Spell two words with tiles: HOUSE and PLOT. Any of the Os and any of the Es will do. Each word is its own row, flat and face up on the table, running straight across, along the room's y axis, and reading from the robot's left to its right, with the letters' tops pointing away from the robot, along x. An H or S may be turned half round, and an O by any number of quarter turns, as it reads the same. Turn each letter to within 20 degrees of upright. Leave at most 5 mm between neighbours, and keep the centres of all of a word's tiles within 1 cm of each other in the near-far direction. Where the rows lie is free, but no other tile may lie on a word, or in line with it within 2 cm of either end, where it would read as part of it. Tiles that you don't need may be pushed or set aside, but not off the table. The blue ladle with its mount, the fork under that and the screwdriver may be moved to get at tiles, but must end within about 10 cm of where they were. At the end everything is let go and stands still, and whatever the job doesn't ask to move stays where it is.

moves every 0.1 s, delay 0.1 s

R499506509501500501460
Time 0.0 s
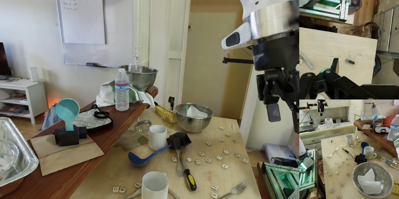C519 R565541328522593472483475405088e669476357

R498513517501499501460
R495528538502498502460
R493540557503497504460
R494549570505497505464
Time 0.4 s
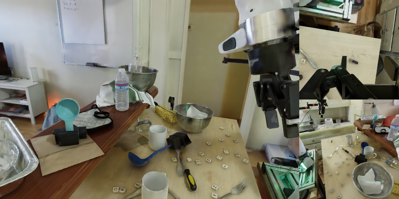C519 R565547336521594474484477404053e669476357

R497554574505496505475
R500556574506496505485
R503556574507496506495
R506556573508496506500
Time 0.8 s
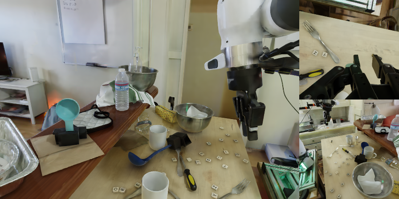C519 R564563358518596480487482402028e668476356

R509555573508495506500
R512555572508495506500
R514555571507496506500
R517555570507496506500
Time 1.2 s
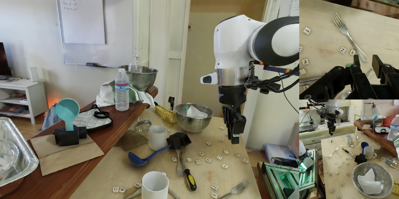C519 R567580380514598489490490401027e666475355

R519554568507496505500
R521553567507496505500
R522553565506495505500
R525552564505495505500
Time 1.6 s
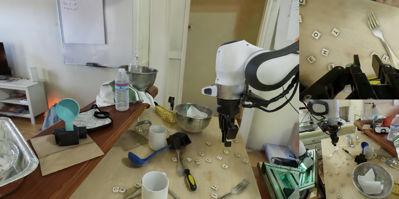C519 R573596400509600496492497400027e661473356

R527552563504495505500
R529552562503496505500
R530552561502496504500
R530548556501496503500
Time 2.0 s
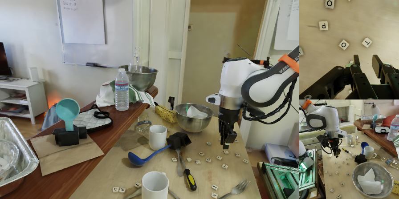C519 R582611418503600499495499400027e651471362

R530545553501495502500
R524535542501496501500
R517526535501496501500
R508514524
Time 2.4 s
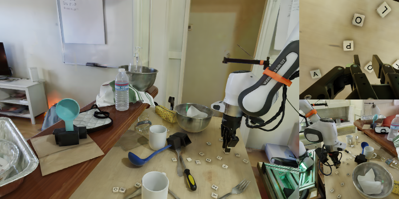C519 R591623429500600499498499400027e640470371

R501506517
R497501511
R496499508
R496499507
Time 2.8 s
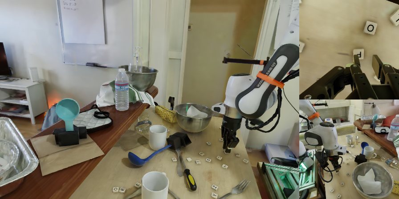C519 R592625432501600499499499400027e636470374

R496499506
R497499505
R498500504
R499500502
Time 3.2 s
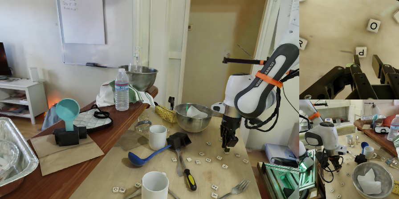C519 R591624433500600500500500400027e635470375

hold
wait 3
R504500501
R507500502
R506502502
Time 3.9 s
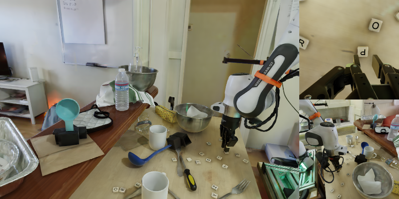C519 R591624433500600500500500400027e635470375

R505504501
R503507500
R502510499
R502510498
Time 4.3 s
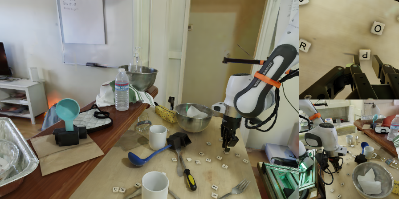C519 R592626434499600500500500400027e634471376

R502509498
R501506498
R501503498
R501501498
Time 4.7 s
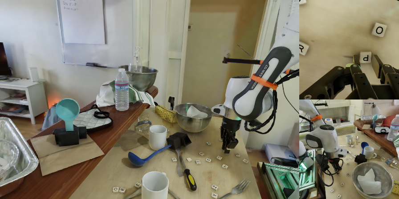C519 R592628434500600500500500400027e631471377

hold
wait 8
R500502499
R500504499
R500504499
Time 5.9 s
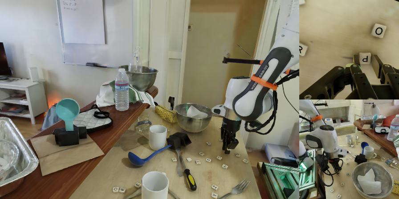C519 R593628434500600500500500400027e631471378

R500505500
R500504500
R500503501
R500503501
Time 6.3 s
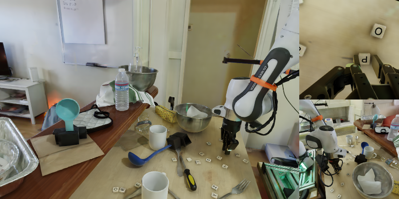C519 R593629433499600500500500400027e630471378

R500502501
R500502501
hold
hold
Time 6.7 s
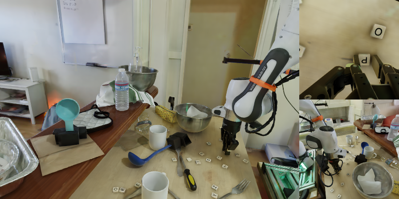C519 R593629433500600500500500400027e630471378

hold
hold
hold
hold
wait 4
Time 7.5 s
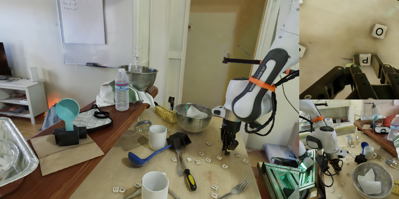C519 R593629434500600500500500400027e629471378

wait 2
R500500499500500500480
R500500499500500500480
R500500499500500500483
R500500499500500500489
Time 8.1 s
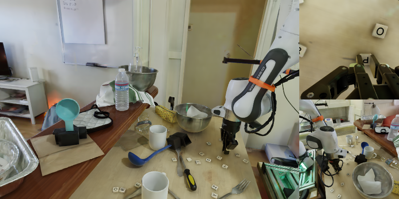C519 R592629434500600500500500400018e629471378

R500495499500500500489
R500490499500500500489
R494481501500506500490
R487473503500513500490
R478478506500522500490
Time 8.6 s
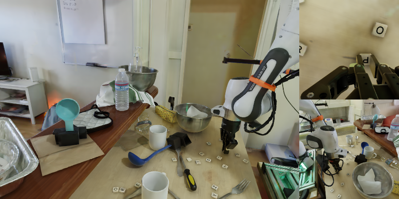C519 R591627434500600500496500400018e630471378

R472486507500529500490
R479501504500523499490
R486514501500516499490
R494517500499509498490
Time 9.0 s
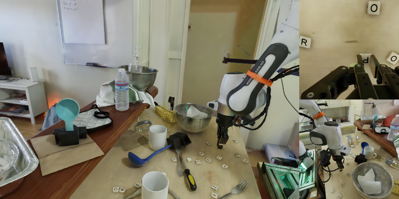C519 R585625436499600500476500403018e629471377

R497516501500506498490
R497511502501503499490
R496507502
R496503501
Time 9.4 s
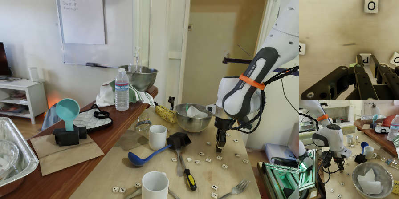C519 R585629436500600500472500404018e624472379

R496501501
R496501500
R496500500
R497501500
